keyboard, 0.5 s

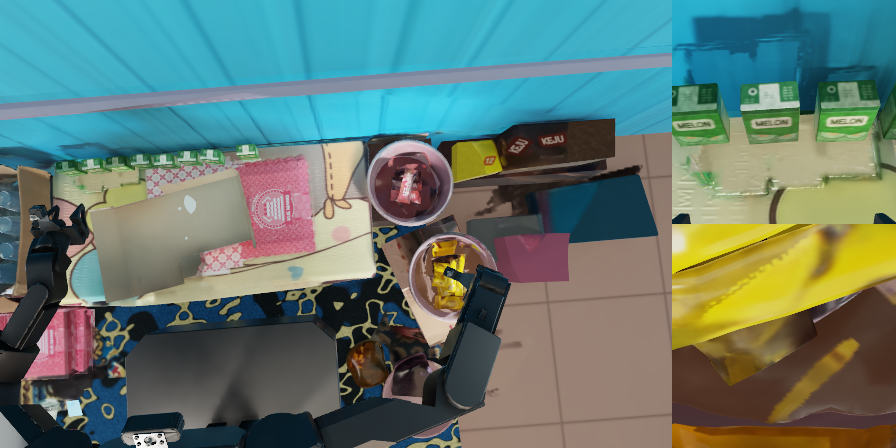R 389 1329 -61, 18 98 -9, 42 0 91, 61. L -666 1176 141, -6 57 82, 100 1 7, 59. Camera 1377, -1 100 9, 100 1 0

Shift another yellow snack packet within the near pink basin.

R> d3 f17 s1 x2
